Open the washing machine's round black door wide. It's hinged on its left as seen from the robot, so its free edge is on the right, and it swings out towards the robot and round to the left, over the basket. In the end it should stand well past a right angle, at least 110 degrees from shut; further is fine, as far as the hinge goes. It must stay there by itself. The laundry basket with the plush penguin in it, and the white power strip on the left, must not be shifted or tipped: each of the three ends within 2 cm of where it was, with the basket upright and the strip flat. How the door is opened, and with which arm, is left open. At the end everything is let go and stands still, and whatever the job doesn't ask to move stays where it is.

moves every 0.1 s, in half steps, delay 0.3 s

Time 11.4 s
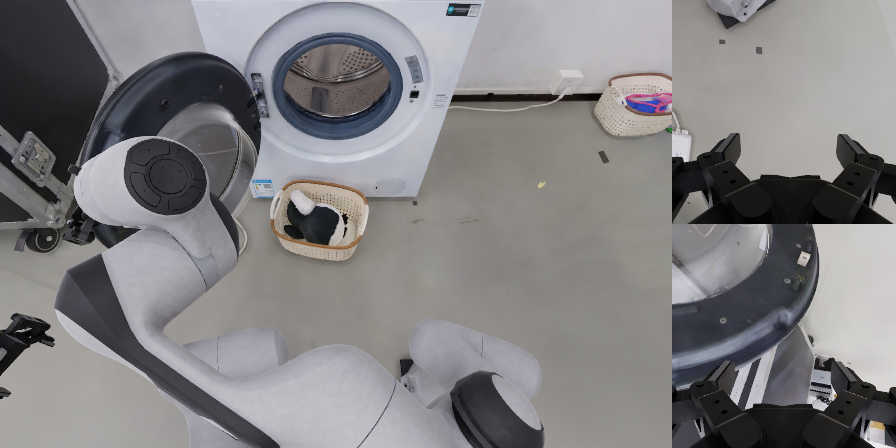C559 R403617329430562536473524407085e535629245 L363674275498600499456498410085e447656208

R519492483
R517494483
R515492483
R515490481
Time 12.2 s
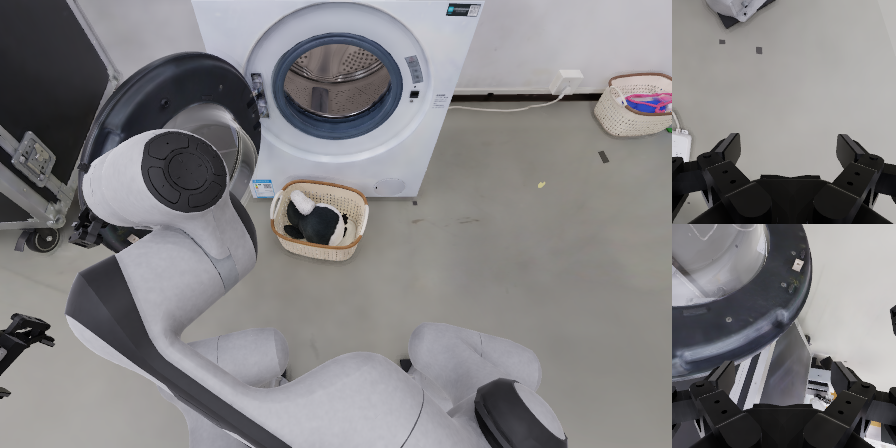C559 R408613326430562535473522406085e540628243 L363674275498600499456498410085e447656208

R500504504
R498502504
R498498504
R496496502
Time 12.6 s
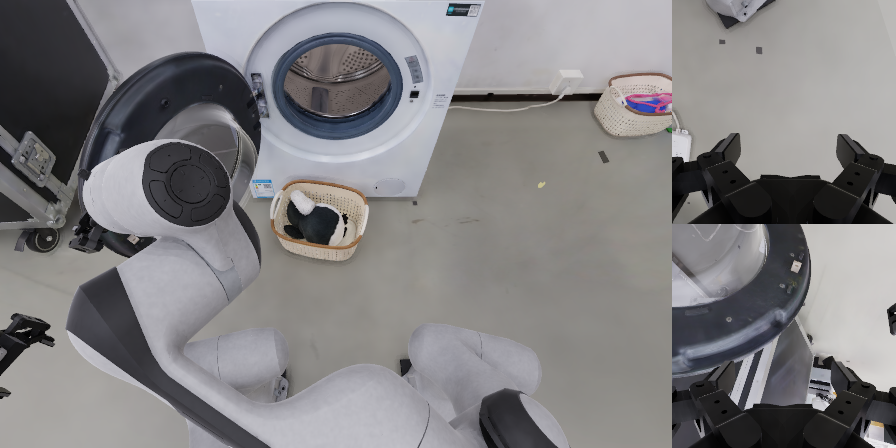C559 R410613324430562537472524407085e541629241 L363674275498600499456498410085e447656208

R496496502
R496496500
R496496500
R496496500
R496496500
R496496500
R496496500
R496496500
R496496500
R496498500
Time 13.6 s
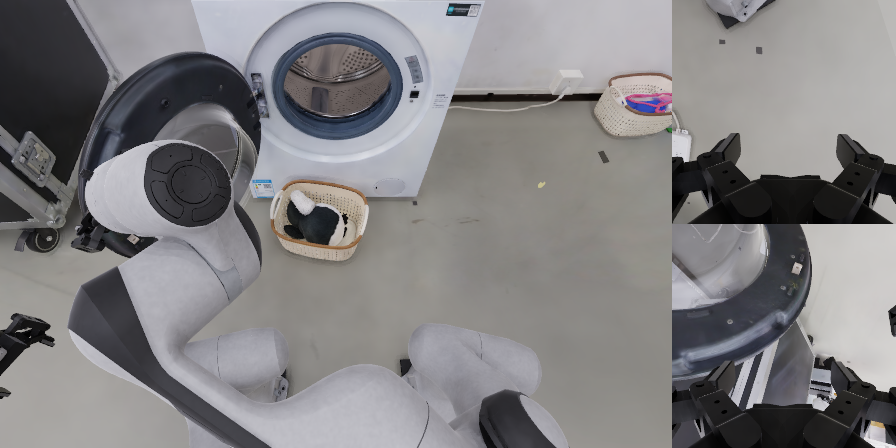C559 R410613324431562537471523407085e540629241 L363674275498600499456498410085e447656208

hold
hold
hold
hold
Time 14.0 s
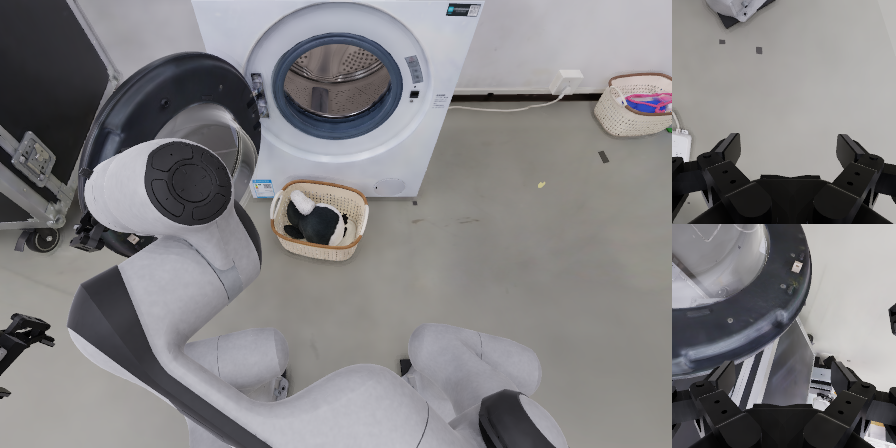C559 R410613324430562537471523407085e540629241 L363674275498600499456498410085e447656208

hold
hold
hold
hold
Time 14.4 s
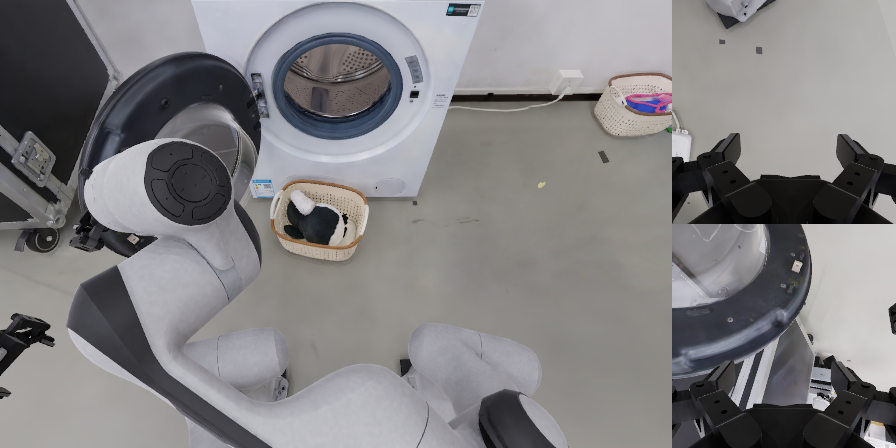C559 R410613324430562537471523407085e540629241 L363674275498600499456498410085e447656208

hold
hold
hold
hold
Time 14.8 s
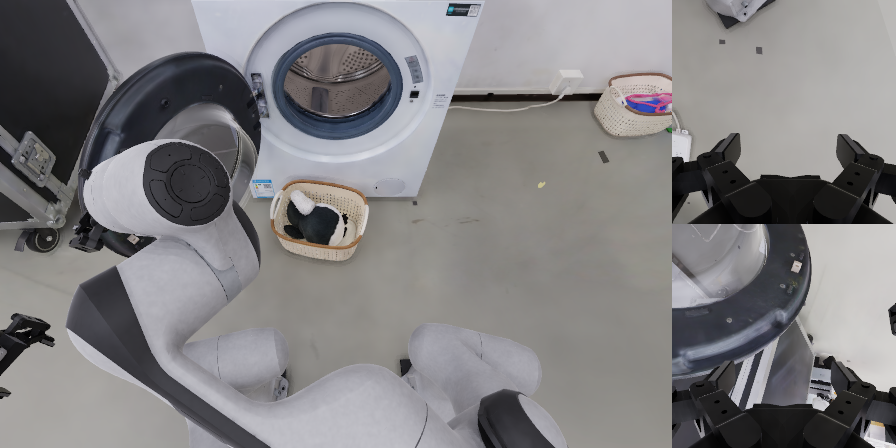C559 R410613324430562537471523407085e540629241 L363674275498600499456498410085e447656208

hold
hold
hold
hold
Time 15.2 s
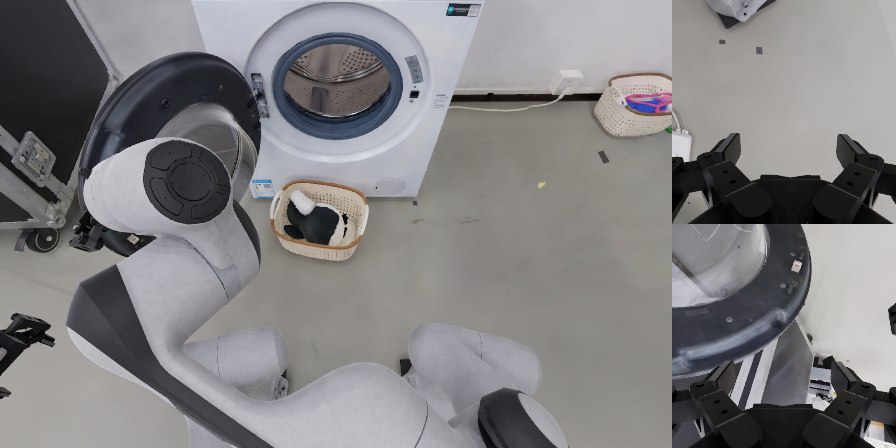C559 R409613324430562536472523407085e540629241 L363674275498600499456498410085e447656208

done
